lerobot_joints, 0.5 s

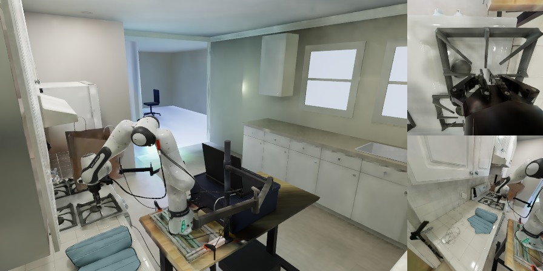R joints 8 15 -51 -132 16 139 -52, 366 -354 50, -4 1 -100, 3 100 1, 18. Camera 604 1079 887, -57 -77 -28, -80 60 0
{"j1.pos": 7.6, "j2.pos": 15.0, "j3.pos": -51.0, "j4.pos": -132.3, "j5.pos": 15.9, "j6.pos": 138.9, "j7.pos": -52.1, "grip.pos": 20}

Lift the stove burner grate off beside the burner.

{"j1.pos": 16.8, "j2.pos": -0.1, "j3.pos": -53.7, "j4.pos": -142.7, "j5.pos": -1.1, "j6.pos": 143.1, "j7.pos": -31.9, "grip.pos": 30}
